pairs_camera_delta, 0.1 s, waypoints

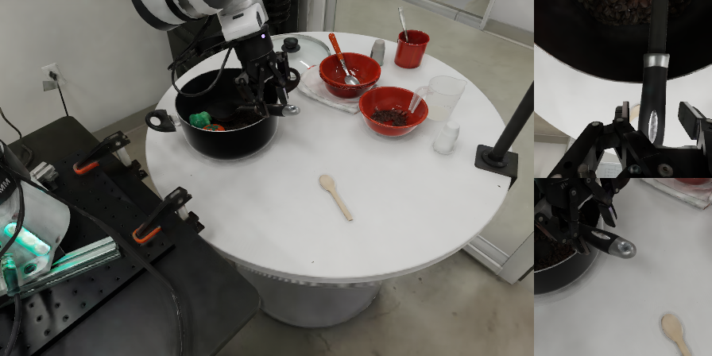R 16 -151 774, 32 80 51, 69 -57 45, 56. Camera 617, -4 -66 -75

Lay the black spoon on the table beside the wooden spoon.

position x=-1 y=+2 z=+1 rotation rx=+0.1 ry=-0.2 rz=-0.2 grip=+1
